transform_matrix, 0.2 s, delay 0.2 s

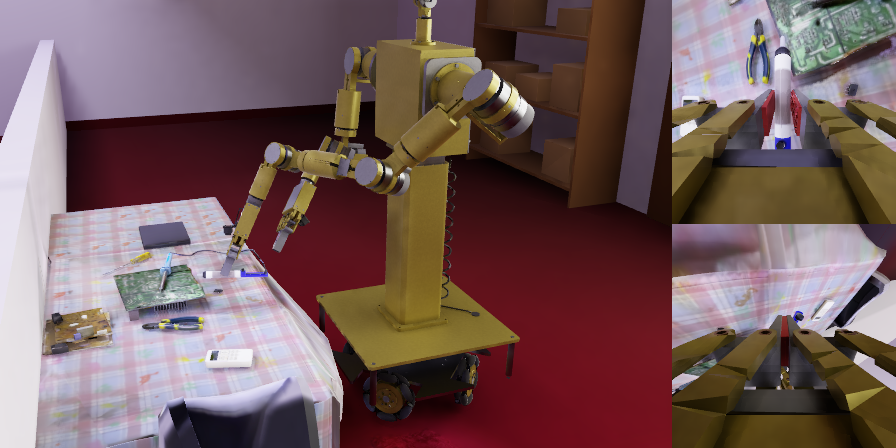R 448 23 162, 56 44 -70, -12 88 46, 0. L 607 58 130, 44 5 -90, -25 -95 -17, 18. Base. Camera 917 1823 907, -32 -88 -34, -94 34 0
right matrix: -0.820 -0.123 0.559 0.448 0.169 0.881 0.442 0.023 -0.547 0.457 -0.702 0.162; gripper: 0.000
left matrix: 0.861 -0.252 0.442 0.607 -0.303 -0.952 0.046 0.058 0.409 -0.173 -0.896 0.130; gripper: 0.018
base: 0.000 0.000 0.000

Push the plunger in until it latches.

right matrix: -0.757 -0.288 0.587 0.450 0.022 0.886 0.463 0.043 -0.653 0.363 -0.664 0.154
left matrix: 0.861 -0.254 0.441 0.606 -0.304 -0.952 0.046 0.058 0.408 -0.173 -0.896 0.129; gripper: 0.000
